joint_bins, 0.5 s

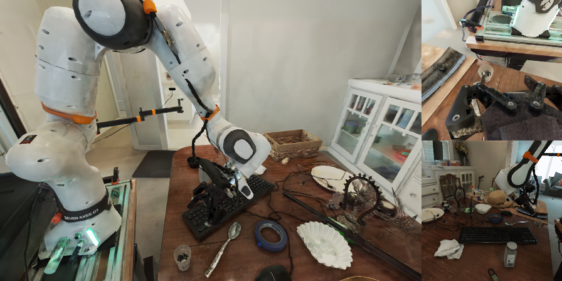R joints -5 23 -5 -128 -12 103 -11, 303 -114 131, -76 -10 -64, -14 99 0, 88. Camera 238 -499 609, 28 85 -45, 95 -32 -1

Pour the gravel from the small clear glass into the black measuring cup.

126 154 124 145 121 123 124 255
